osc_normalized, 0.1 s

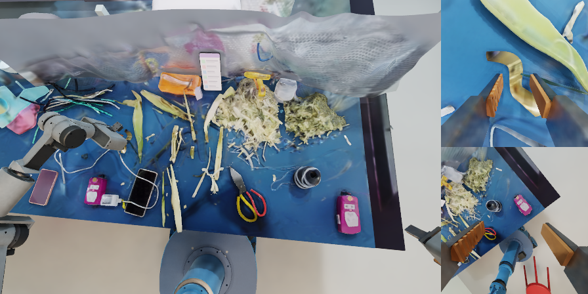R 299 -495 340, 32 1 -95, -66 -72 -23, 68. L 566 323 30, 17 -11 -98, -53 -85 0, 31. Camera 339 -148 800, 27 10 -96, 8 -99 -9

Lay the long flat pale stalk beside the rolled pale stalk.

[0.000, 0.000, 0.000, 0.000, 0.000, 0.000, -1.00, 0.002, -0.003, -0.017, 0.000, 0.000, 0.000, 0.15]
